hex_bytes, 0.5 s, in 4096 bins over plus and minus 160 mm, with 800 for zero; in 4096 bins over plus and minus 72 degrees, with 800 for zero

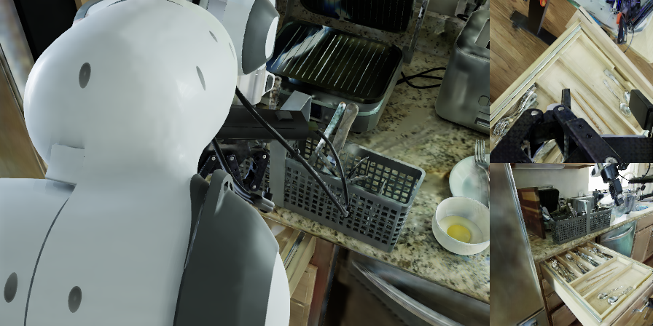R -50 639 492, -14 89 -43, -93 -27 -24, 62. Camera 871, 0 74 68, 100 0 0

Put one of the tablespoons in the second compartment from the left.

5906E75F87AD7F648D7ED
